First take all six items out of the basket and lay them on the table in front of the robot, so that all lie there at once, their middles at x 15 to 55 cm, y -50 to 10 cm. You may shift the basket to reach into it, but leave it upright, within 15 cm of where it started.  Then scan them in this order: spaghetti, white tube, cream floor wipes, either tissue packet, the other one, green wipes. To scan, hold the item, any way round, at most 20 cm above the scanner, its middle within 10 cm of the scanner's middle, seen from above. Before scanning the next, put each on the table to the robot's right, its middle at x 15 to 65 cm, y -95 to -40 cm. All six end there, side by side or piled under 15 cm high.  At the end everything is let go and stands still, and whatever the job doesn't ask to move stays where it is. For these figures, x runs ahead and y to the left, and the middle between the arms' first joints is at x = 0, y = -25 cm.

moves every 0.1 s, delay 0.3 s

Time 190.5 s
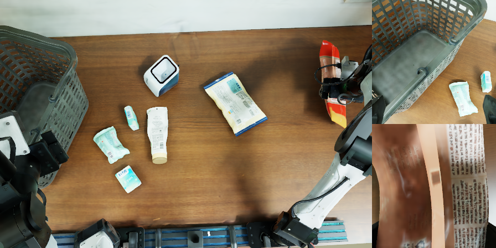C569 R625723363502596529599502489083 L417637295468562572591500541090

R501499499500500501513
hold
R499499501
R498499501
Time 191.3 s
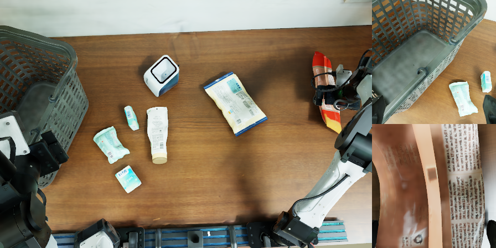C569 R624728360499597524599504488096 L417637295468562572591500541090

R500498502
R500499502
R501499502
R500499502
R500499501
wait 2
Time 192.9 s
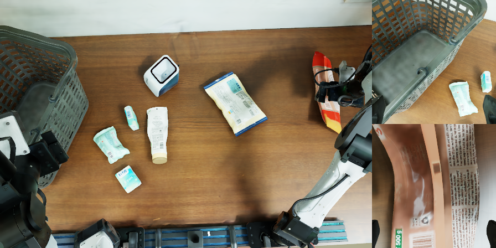C569 R624720358496598520599507488096 L417637295468562572591500541090

R463451494505499496500
R460470488
R459485480497500499482
R459490479497501499482
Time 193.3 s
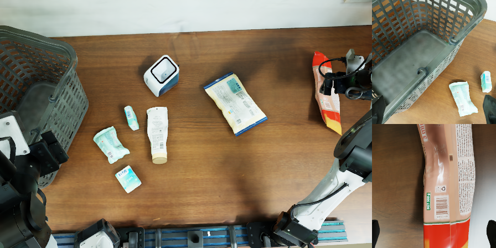C569 R616699357498596526600504492096 L417637295468562572591500541090

R460489479498501499491
R460489479
R460490480499502498500
R460493480499502498500
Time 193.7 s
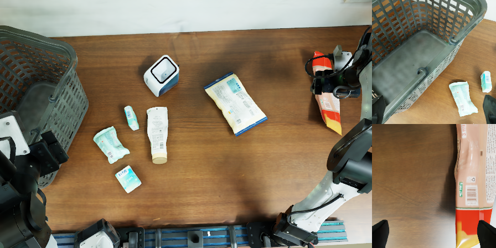C569 R602694353496597525600505495079 L417637295468562572591500541090

R460495481499502498500
R461497481499503497500
R462497481499503497500
R462498480499503497500
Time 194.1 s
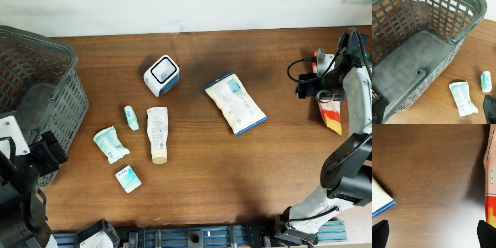C569 R586691347496597524600505498079 L417637295468562572591500541090

R463499480499503497500
R464500480500504498500
R464501480500504498500
R464502480500504497500
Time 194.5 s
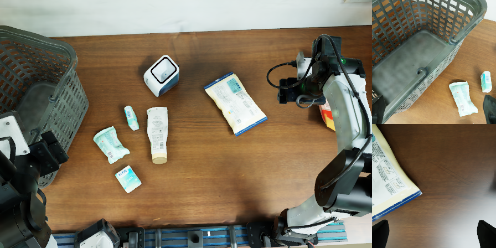C569 R572689343496597523600504500079 L417637295468562572591500541090

R464502481500504497500
R465503481500504497500
R466503482500504497500
R466504482500504497500
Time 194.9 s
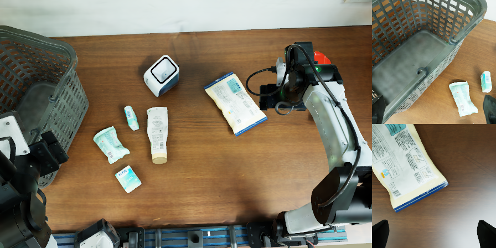C569 R559689338496597523600504502079 L417637295468562572591500541090

R466504481500504497500
R467505480500505497500
R468504481500505497500
R469505481500505497500
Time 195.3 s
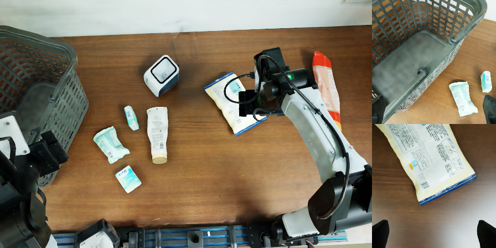C569 R545689334496597523600503504079 L417637295468562572591500541090

R468505481500504497500
R468506483500504497500
R467507485500504496500
R467508487500505496500
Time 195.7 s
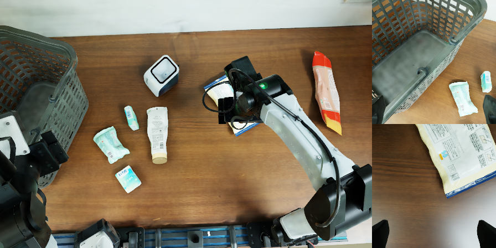C569 R529689328495597522600504506079 L417637295468562572591500541090

R465506490502505497500
R465505491502505497500
R464505491502504497500
R464506492502504497500
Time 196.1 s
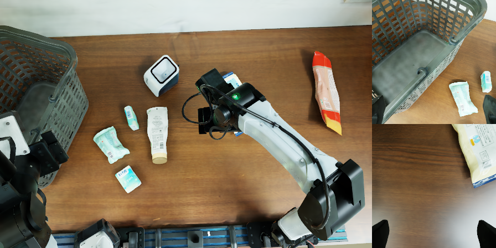C569 R518692322496598520600502507079 L417637295468562572591500541090

R464507492503504498500
R464507492503504498500
R465508492503503497500
R464510492503503497500
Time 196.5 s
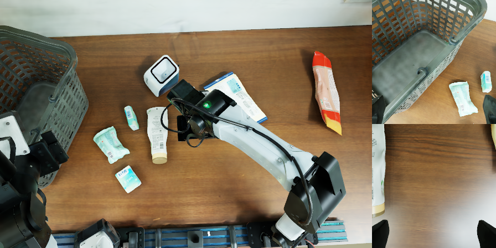C569 R504693318497598520600502508079 L417637295468562572591500541090

R464512493503503497500
R465513493503503498500
R468519496503503498500
R474521498503503498500
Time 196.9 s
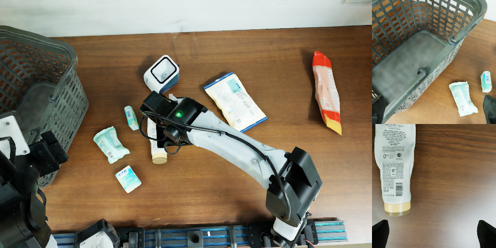C569 R490696314496598520599502510079 L417637295468562572591500541090

R480522500503503497500
R482518502503503498500
R485513503504503499500
R491512505504502499500
